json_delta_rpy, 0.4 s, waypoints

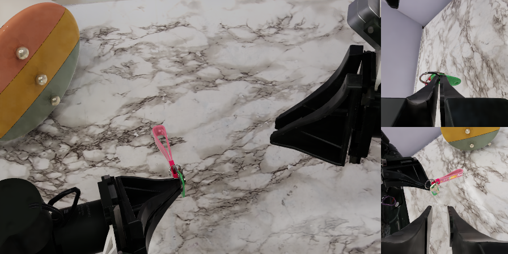R 323 -115 300, 32 93 -20, 83 -37 -42, 23. L 282 18 218, 18 -97 -15, -69 -1 -72, 5. Camera 142 0 754, 38 -2 -92, -10 -99 -2

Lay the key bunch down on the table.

{"right": {"position": {"x": -22.9, "y": -49.7, "z": -13.5}, "rotation": {"roll": -9.3, "pitch": -7.5, "yaw": -12.6}, "grip": 0.27}, "left": {"position": {"x": 2.0, "y": 12.1, "z": -43.9}, "rotation": {"roll": 13.4, "pitch": 3.6, "yaw": 16.7}, "grip": 0.00}}
